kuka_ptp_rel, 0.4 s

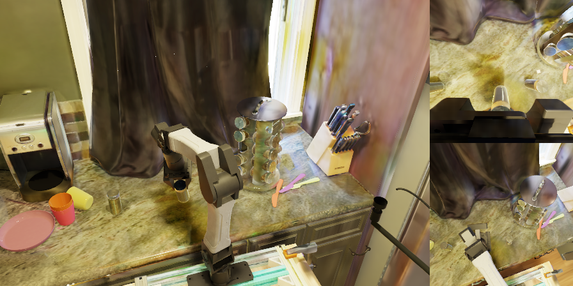R joints 16 85 75 -61 17 29, 288 55 149, 38 -19 -90, -29 -95 8, 41. Camera -654 214 955, 80 -24 -55, -29 -96 0

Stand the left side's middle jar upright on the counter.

PTP_REL {A1 2.11, A2 9.50, A3 1.08, A4 -2.68, A5 -6.46, A6 -5.45}
GRIP(0.0)
